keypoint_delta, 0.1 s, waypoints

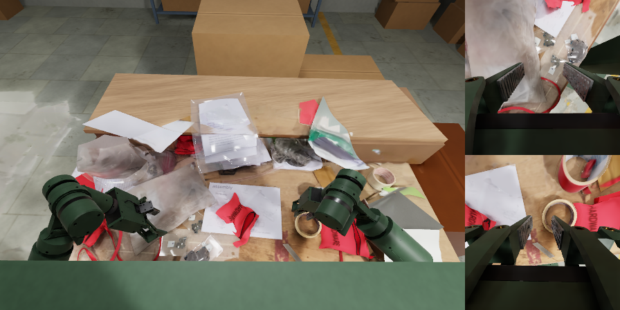R 248 746 282, -1 99 16, 97 5 -25, 34. L -231 706 239, 26 96 14, 47 0 -88, 68. Base. Head 0 54. Camera 849, 0 81 58, 100 -1 0

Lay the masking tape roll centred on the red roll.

R504518503513502498504497501 L499501500504498495500499503 B500500500 E500499
